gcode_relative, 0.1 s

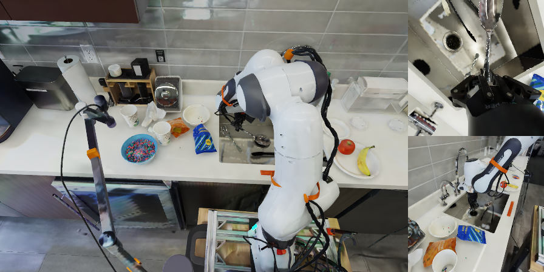R 532 126 209, -3 -6 -100, -84 54 -1, 22. Camera -267 249 1131, 62 5 -78, 8 -100 0

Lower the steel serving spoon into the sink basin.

G91 G1 X1.1 Y-12.1 Z-8.1 A-0.2 B0.1 C1.3 S0.0
